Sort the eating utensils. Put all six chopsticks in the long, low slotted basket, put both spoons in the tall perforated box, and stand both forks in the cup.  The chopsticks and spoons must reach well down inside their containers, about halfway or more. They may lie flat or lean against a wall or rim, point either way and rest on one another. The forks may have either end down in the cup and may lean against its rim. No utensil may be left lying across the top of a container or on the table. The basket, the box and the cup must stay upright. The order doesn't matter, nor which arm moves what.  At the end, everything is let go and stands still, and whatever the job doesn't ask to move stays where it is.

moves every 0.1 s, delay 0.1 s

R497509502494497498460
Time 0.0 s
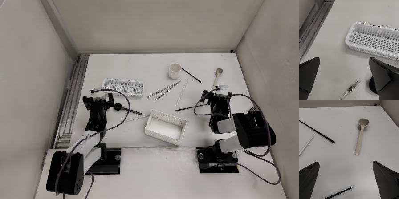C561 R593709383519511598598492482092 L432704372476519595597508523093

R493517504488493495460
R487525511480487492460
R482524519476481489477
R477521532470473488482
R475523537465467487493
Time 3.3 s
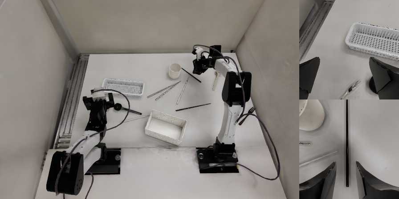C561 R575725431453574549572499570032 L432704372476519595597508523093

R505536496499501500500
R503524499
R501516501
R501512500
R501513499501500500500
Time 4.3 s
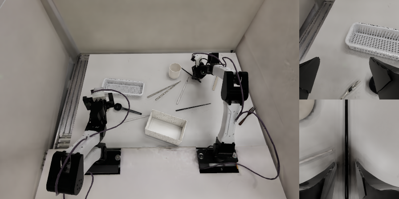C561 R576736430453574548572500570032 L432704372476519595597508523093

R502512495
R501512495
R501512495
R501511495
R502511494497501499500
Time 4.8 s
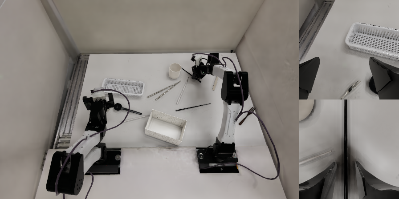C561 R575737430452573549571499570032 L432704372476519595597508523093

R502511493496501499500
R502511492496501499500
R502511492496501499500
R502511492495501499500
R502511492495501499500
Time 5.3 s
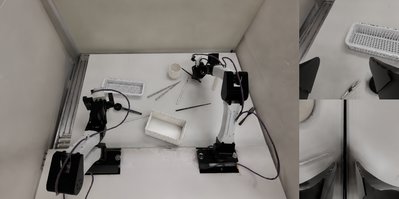C561 R575736431452572550571498570032 L432704372476519595597508523093

R502511492495501499500
R501510492495501499495
R501510492495501499495
R501510492495501499490
R500511492495501499493
R501511492495501499488
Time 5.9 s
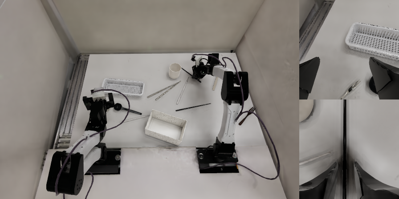C561 R575736431452571551571498570023 L432704372476519595597508523093

R500511491495501499492
R500511491495501499488
R500511491494501499492
R500511492495501499485
R500510492495501499490
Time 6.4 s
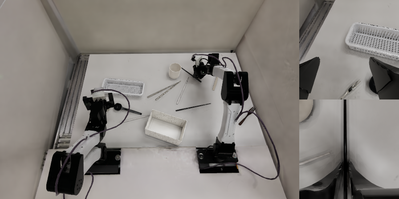C561 R576736431452571551571498570008 L432704372476519595597508523093

R500510491495501500495
R500510491495501500495
R500510491495501500495
R500503489494501500495
R500497487492501500495
R500484486492501500495
R499472485492501500495
R499461487493501500495
R499451493497501500495
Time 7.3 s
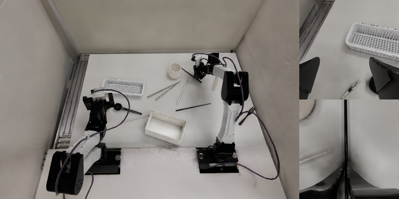C561 R576737429452574547571501570005 L432704372476519595597508523093

R499446503502500500495
R499442511508500500495
R498442517512500500495
R498442522515500501495
R498441525516499501495
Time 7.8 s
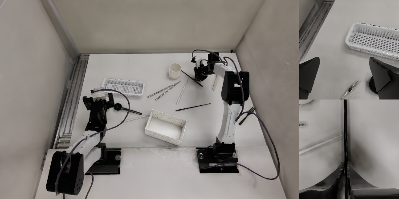C561 R577737422454581536572510568005 L432704372476519595597508523093

R497441526517499501495
R498441527517499501495
R497441527518499501495
R497444526517499501495
R497452521515499501495
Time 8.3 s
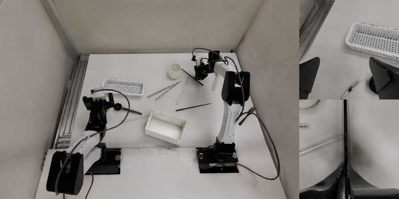C561 R577732424454580539572508569005 L432704372476519595597508523093

R497468515511499501495
R497487508506499501495
R497502502
R497507499
R498507498
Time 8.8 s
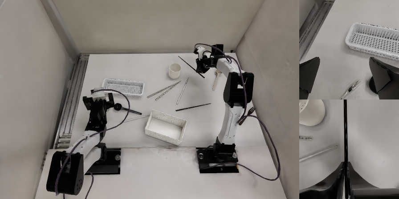C561 R577720429454574549572499569005 L432704372476519595597508523093

R499508498
R500508497
R500508497
R500508497
R500508497
R500508497
R500508497
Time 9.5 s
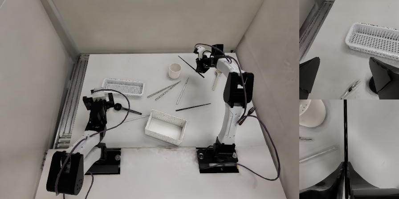C561 R576720429454574549572499570005 L432704372476519595597508523093

R500507498
R500505499
R500504499
hold
hold
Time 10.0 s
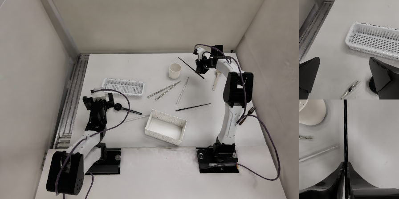C561 R576722428453575548572500570005 L432704372476519595597508523093

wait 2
R500494497498501500495
R500489494496500500495
R495473492495500500495
R491456492496499500495
R473439499502495498495
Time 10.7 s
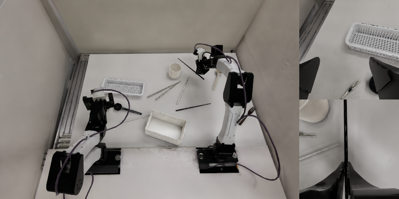C561 R576721427453576545572503570005 L432704372476519595597508523093

R455431501506492497495
R430438498510487496495
R416447495512485496495
R413462489511485496495
R415468489512486497495
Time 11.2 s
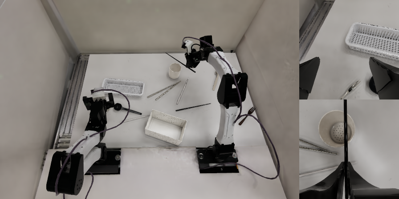C561 R549707426447575540557497582005 L432704372476519595597508523093

R418469490513486498495
R418470491514487499495
R417471490515487499495
R416477489514487500495
R416486485512487500495
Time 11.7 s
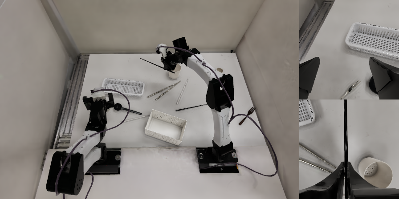C561 R515701418439571534536487592005 L432704372476519595597508523093

R417491483511487500495
R419496481510487500495
R419498481511487501495
R427512483509489500495
R435527485507490499495
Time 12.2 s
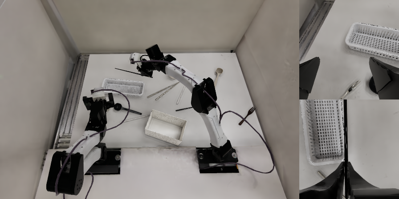C561 R485705407432569526518481597005 L432704372476519595597508523093

R456542493503494497495
R473550499501497496495
R490543505501499496495
R496532508502500497495
R498516510504501498495
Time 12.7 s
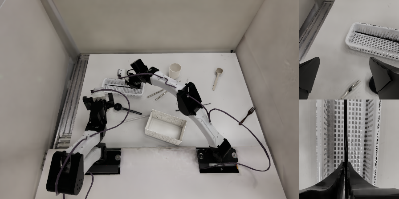C561 R470729400435575515508486599005 L432704372476519595597508523093

R498509510504501499495
R499502509505501500518
R499497510505501500518
R499493510505501500517
R500493508505501500500
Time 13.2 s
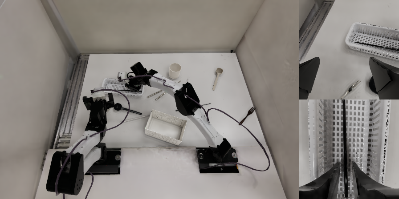C561 R470733400436575515508486599021 L432704372476519595597508523093

R500493508505501500500
R500493508504501500500
R501494507504500500500
R500494505
R499494503
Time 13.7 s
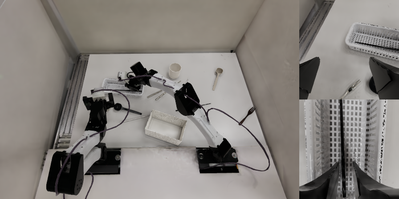C561 R470733401436575518508484598022 L432704372476519595597508523093

R498494502
R498494502
R498494502
R499496501
R500498500
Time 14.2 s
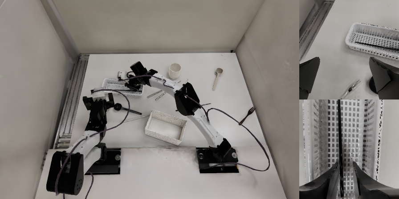C561 R470732402436574519508482598022 L432704372476519595597508523093

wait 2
R501493498
R501487497
R502470497501501501500
R504453497502502502500
R513439500501511503509
R522426504500521504509
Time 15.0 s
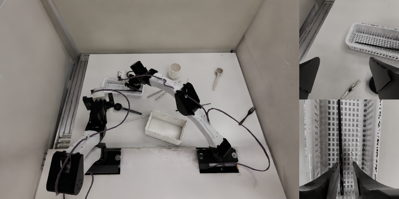C561 R471728402436574520509482598024 L432704372476519595597508523093

R541432503496536503506
R559450499490548501500
R578477496485558500500
R587492498484565500500
R593500498487568501500
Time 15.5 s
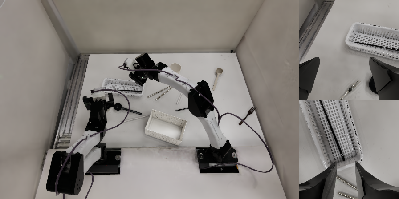C561 R485709400448576540547487587030 L432704372476519595597508523093

R594498498491570503500
R594496496496570504500
R593492496501570506500
R594492497507570507500
R596494496511569507500
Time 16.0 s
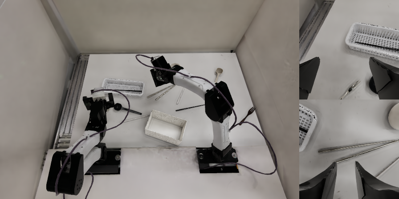C561 R518710398487581557595493531030 L432704372476519595597508523093

R588502497514562506500
R580508500517555506500
R560521500514540503500
R545530498510528501500
R529528497506517499500
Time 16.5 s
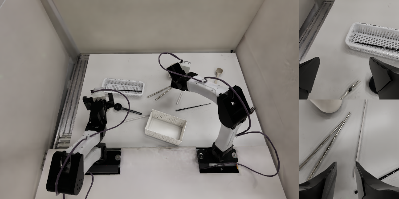C561 R546714395522574563595497470030 L432704372476519595597508523093

R520525496503511498500
R515515498502508498500
R513510499501507498500
R513509498500506497500
R514509497500506496500
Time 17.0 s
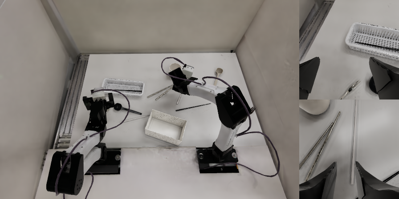C561 R549719395525573564593500463030 L432704372476519595597508523093

R514509497500506496500
R514510496499506496500
R513509496499505497500
R509507497499503497500
R505505497
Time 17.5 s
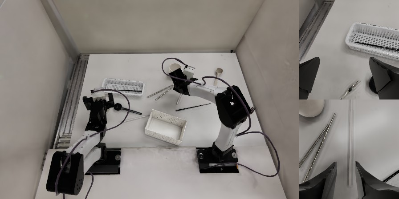C561 R552721394529572563591498459030 L432704372476519595597508523093

R502503499
hold
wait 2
R497505501501500501500
R495509502503500503500
R495521501503500503500
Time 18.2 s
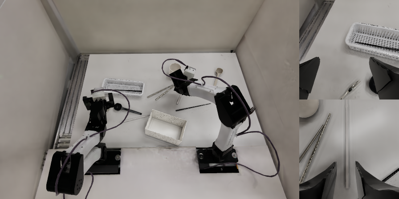C561 R553723394531571563591497458030 L432704372476519595597508523093

R495529499502500503500
R495530499501500502500
R495528500501499501500
R494518502
R494512503502499502500
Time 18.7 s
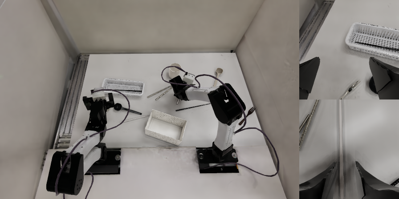C561 R554736392533573561590495457030 L432704372476519595597508523093

R494508503
R495508502
R496509500
R497510498
R497511496497499500495
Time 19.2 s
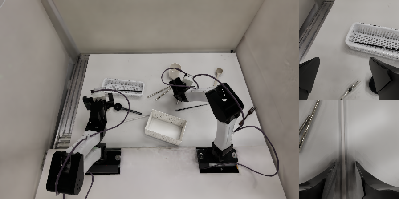C561 R554736393532571563590498457030 L432704372476519595597508523093

R497511495497498500495
R496512494496498500490
R495512493496498500493
R495512493496498501488
R495512493495497501492
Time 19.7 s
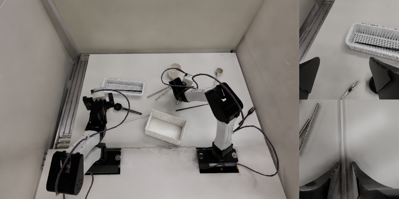C561 R554736394534569564589498455019 L432704372476519595597508523093

R495512493495497501489
R494513492495497501494
R494512492495497501488
R495512492495497502492
R495512492495497502495
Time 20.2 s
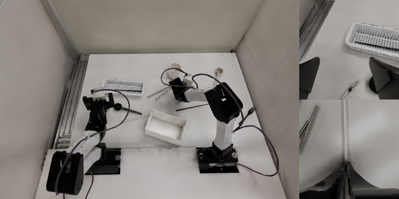C561 R555736394535568564589497455005 L432704372476519595597508523093

R494512492495497502495
R495512492495497502495
R496505490494497501495
R498498488492497500495
R498486487492497500495
R498473486492497500495
R498462489494497501496
R497453494498498501496
